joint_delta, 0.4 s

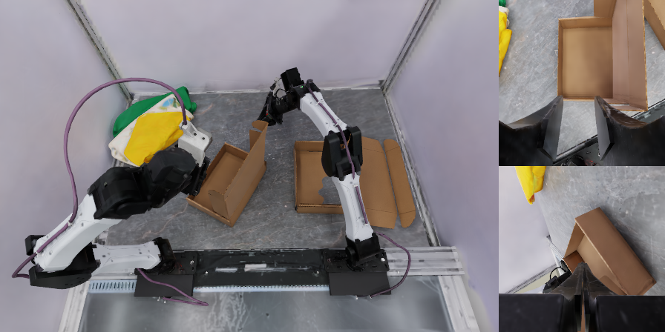R joints 19 144 133 -50 -45 38, 475 0 137, 9 79 -61, -7 -60 -80, 0. L joints -62 60 87 -72 -31 -16, 170 153 348, 74 -32 -60, -48 -87 -13, 33. Camera -163 -2 982, 48 3 -88, -1 -100 -4

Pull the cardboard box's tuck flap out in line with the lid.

R500508503492506503500 L498479501502508490501
